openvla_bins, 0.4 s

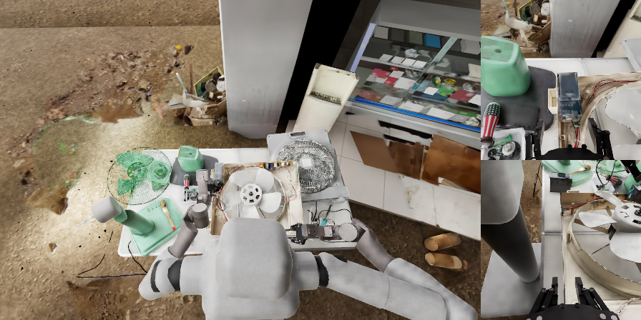R 216 332 995, -78 23 58, 3 -91 41, 26. L -138 110 1116, 12 -44 89, 99 -1 -13, 69. Camera 1195, 0 -46 -89

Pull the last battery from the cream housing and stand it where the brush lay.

128 128 128 128 128 128 94 133 109 141 125 132 129 253
